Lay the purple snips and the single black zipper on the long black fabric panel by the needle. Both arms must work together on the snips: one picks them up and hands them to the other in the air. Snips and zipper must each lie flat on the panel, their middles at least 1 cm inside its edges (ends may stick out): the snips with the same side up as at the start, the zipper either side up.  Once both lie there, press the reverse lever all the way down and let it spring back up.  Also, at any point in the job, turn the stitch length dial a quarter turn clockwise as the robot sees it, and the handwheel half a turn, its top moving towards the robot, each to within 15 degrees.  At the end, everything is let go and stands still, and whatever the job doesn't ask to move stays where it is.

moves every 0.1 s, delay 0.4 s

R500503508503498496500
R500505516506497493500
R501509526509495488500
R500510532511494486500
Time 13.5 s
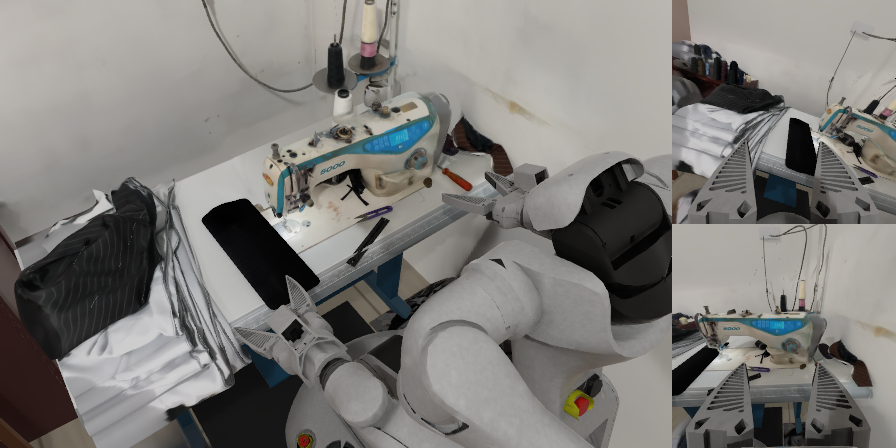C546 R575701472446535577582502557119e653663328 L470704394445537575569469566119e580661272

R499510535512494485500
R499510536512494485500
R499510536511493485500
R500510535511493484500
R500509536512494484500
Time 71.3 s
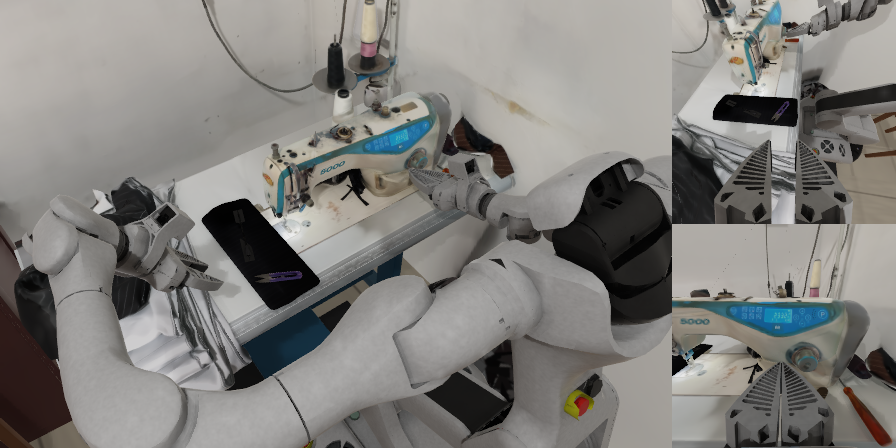C546 R550720504443532576580500560000e673685398 L445705410538583541568505427043e460619304

R497501505
R496502504
R498503502
R499503501
R500503500
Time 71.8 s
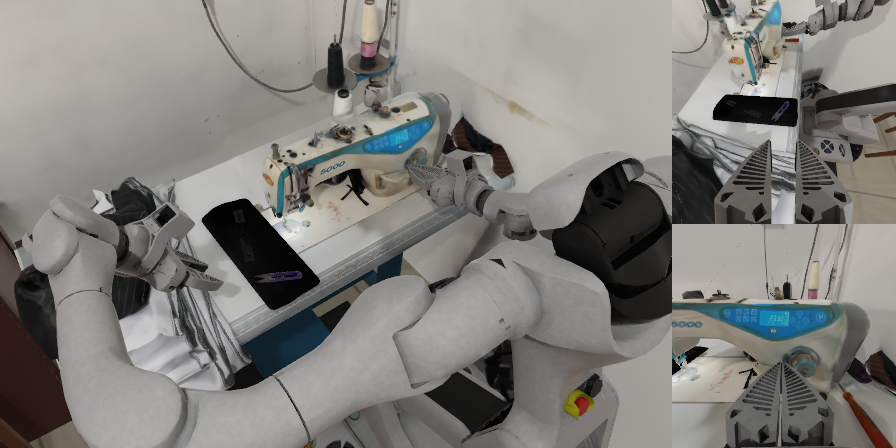C546 R549719508444530577581500559000e672686399 L445705410538583541568505427043e460619304

R500502499
R500502499
R500502499
hold
hold
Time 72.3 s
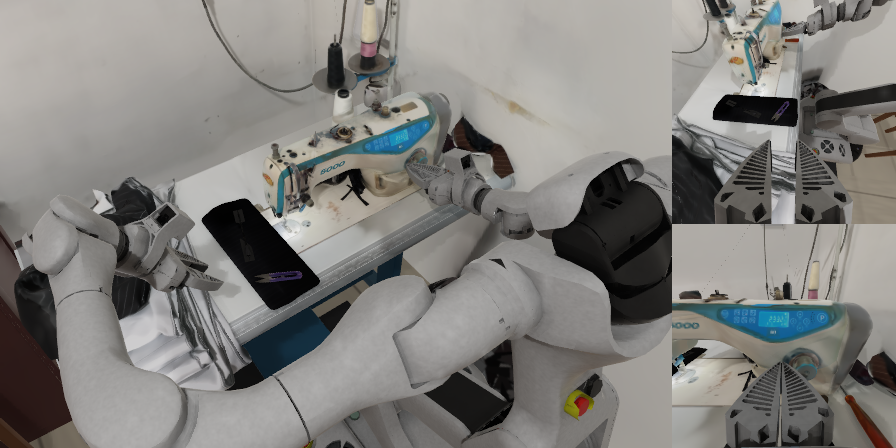C546 R548719509444530577581500559000e671687400 L445705410538583541568505427043e460619304

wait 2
R499502501
R498506501
R498510501
R499508502
R499506502
R500506501
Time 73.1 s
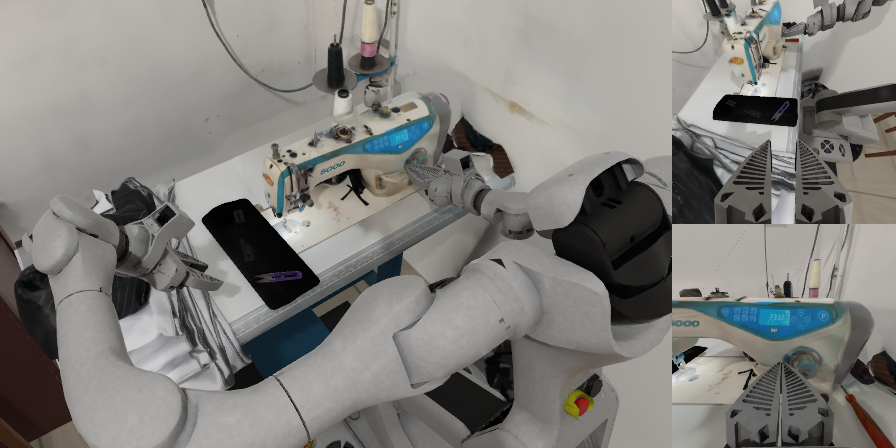C546 R548721508444531576580500559000e670687400 L445705410538583541568505427043e460619304

R500506500
R500507500
R499509500
R499507500
R500504500
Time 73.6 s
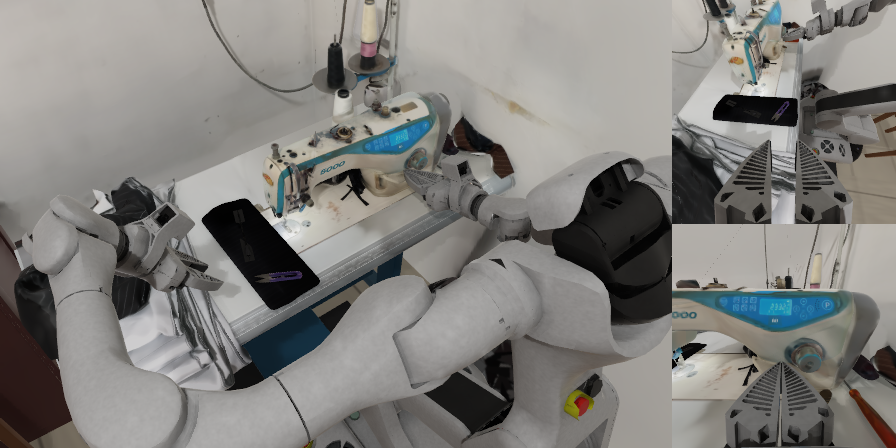C546 R547725508444531577581500559000e669688399 L445705410538583541568505427043e460619304

R500503500
R500503500
R500503500
R500503500
R500503500
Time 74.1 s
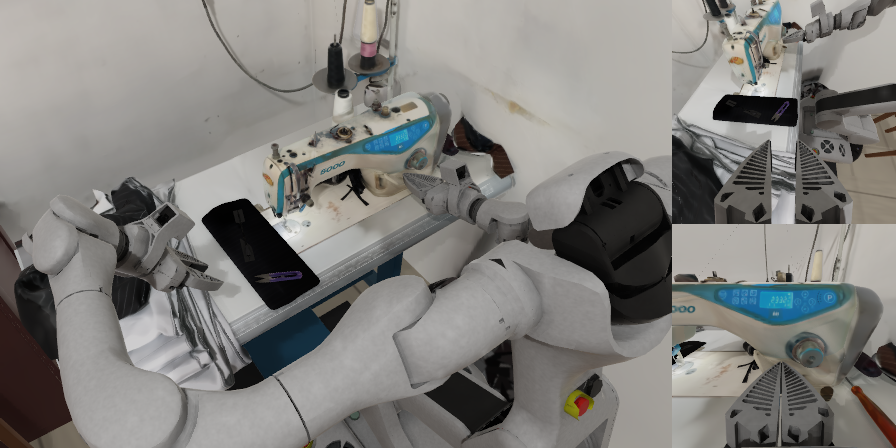C546 R547727508444531577581500559000e668689399 L445705410538583541568505427043e460619304

R500503500
R500503500
R500503500
R500504500
R500503499
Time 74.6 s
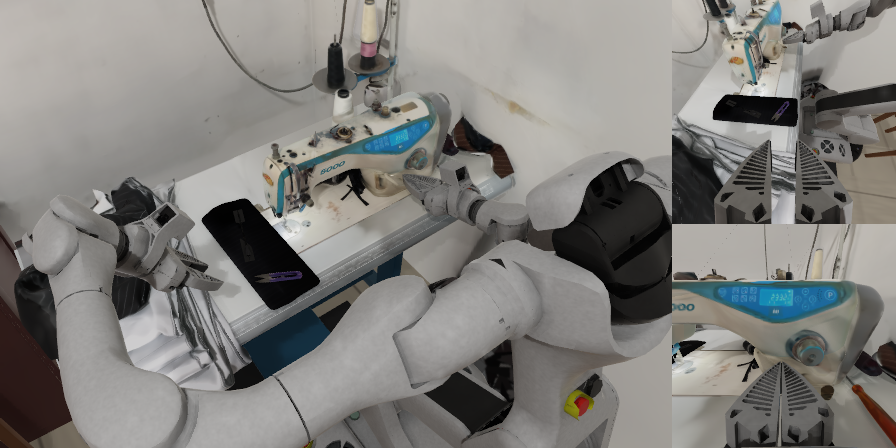C546 R547728508444531577581500559000e668689398 L445705410538583541568505427043e460619304

R500503499
R500503498
R500504498
R500504498
R500504498
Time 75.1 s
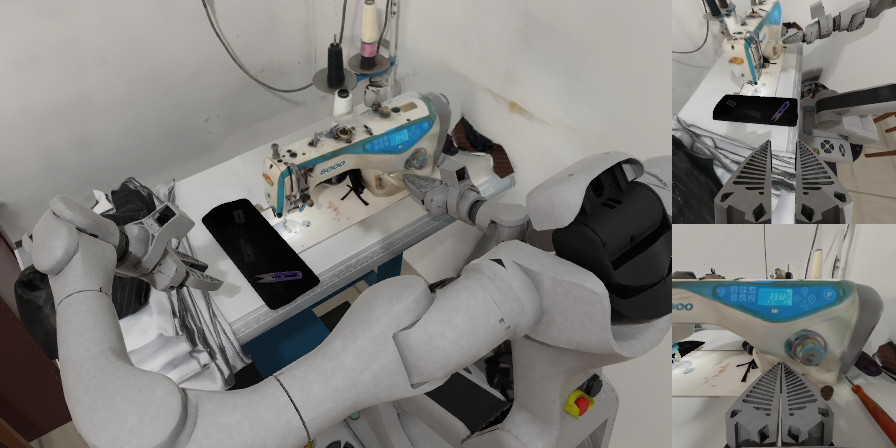C546 R547728509444530577581500559000e668689398 L445705410537583541568505427043e460619304

R499504498
R499504498
R500504498
R500504498
R499504498
R499505498
R500498497
R501491495
R506481490
R510477485
R515483477498500499514
R517488475499500499512
R516493476499500499510
R514493481
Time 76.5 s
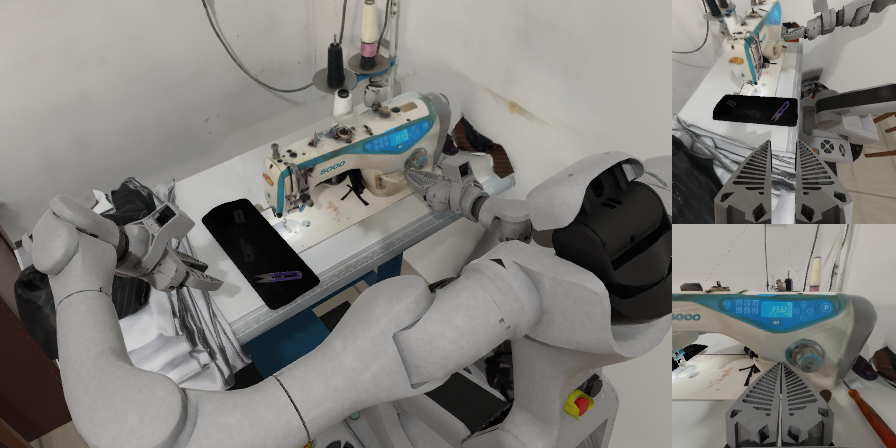C546 R548722506444530577581500559000e670687398 L445705410537583541568505427043e460619304

R509493489
R508494492501500500532e506494488
R508492494501500500532e505495488
R507495493501500500517
R506497494
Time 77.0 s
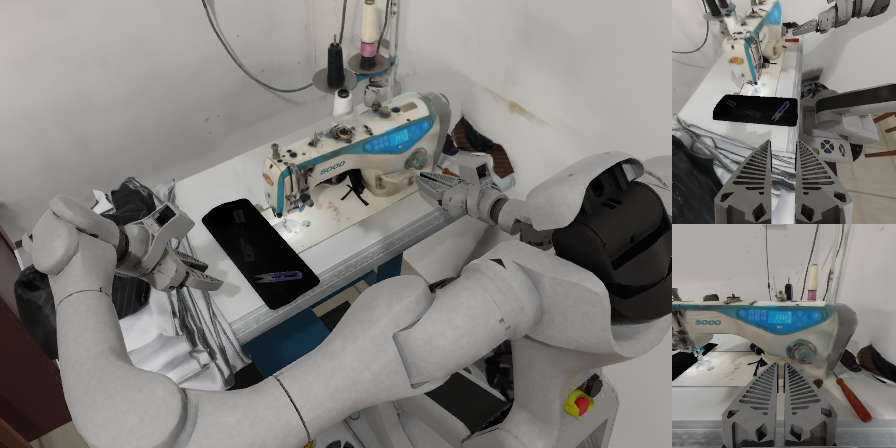C546 R555717496444532576580501559010e679680392 L445705410537583541568505427043e460619304

R505495496
R504493497
R504494497
R504494498
R505493498
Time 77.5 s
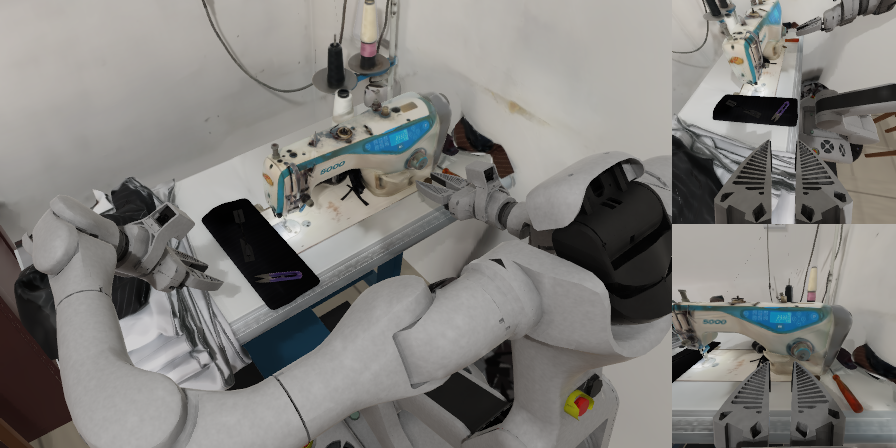C546 R557716492443532576580500560040e681677388 L445705410537583541568505427043e460619304

R504494500
R502496502
R502496503
R502496503
R501496503
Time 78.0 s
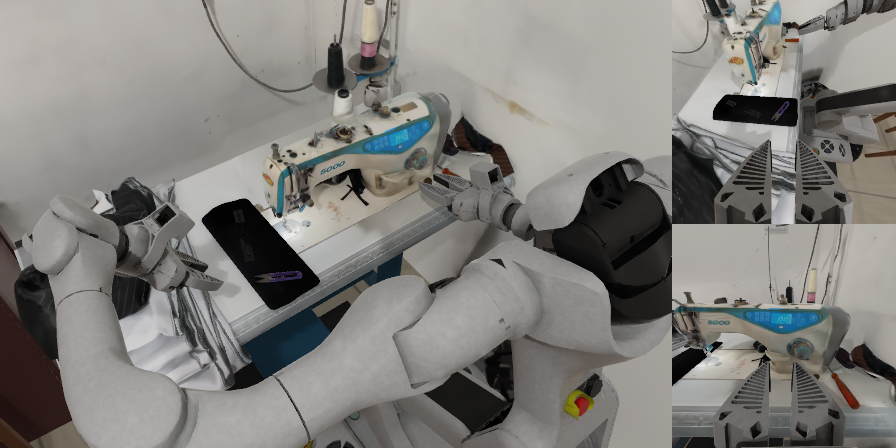C546 R559715490443532576580500560040e683676386 L445705410537583541568505427043e460619304

R502496503
R501497502
R501498501
hold
hold
hold
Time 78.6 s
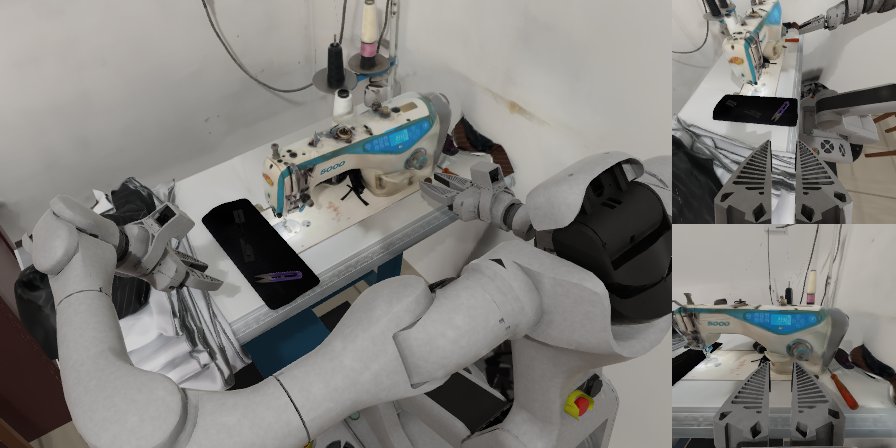C546 R559714490443532576580500560040e683675386 L445705410537583541568505427043e460619304

hold
hold
hold
hold
hold
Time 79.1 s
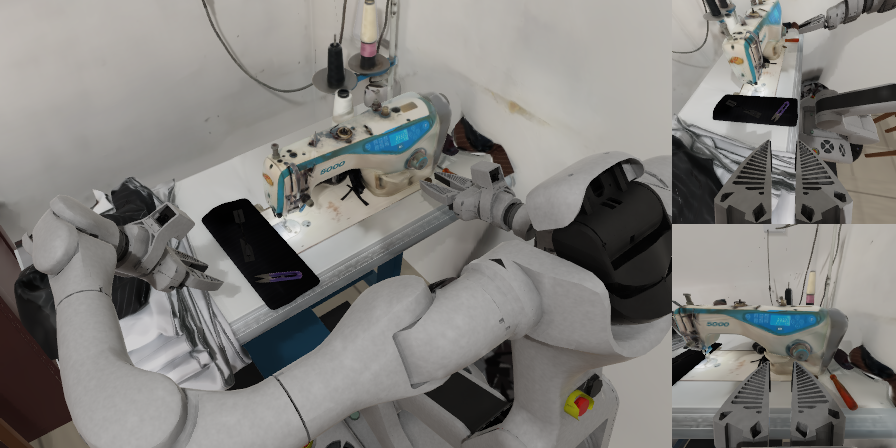C546 R559714490443531576580500560040e683675386 L445705410537583541568505427043e460619304

hold
hold
hold
hold
hold
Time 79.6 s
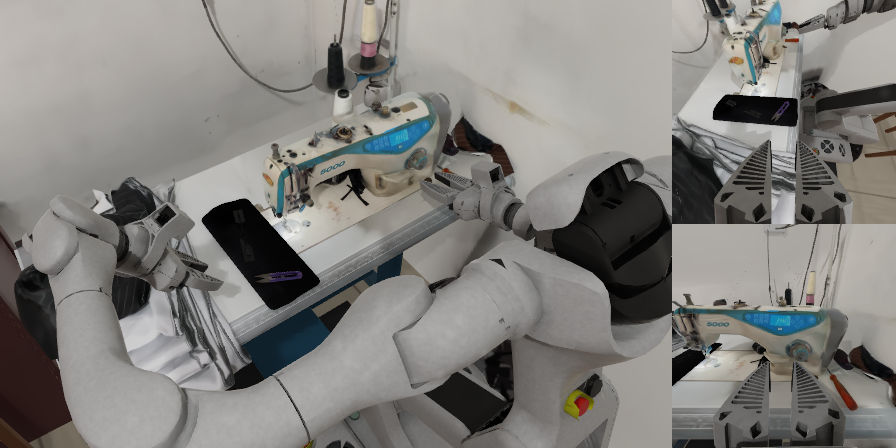C546 R559713490443531576580500560040e683675386 L445705410537583541568505427043e460619304

done
